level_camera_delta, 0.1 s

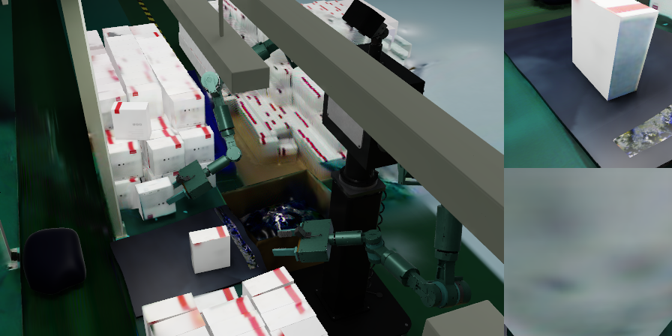R -319 1302 1716, -85 42 -32, -36 0 93, 59. L 89 1217 1355, -94 27 21, 21 -1 98, 80. Camera 1403, 0 56 83, 100 0 0

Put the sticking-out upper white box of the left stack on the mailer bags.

R500500500500500500483 L507493496498502502499
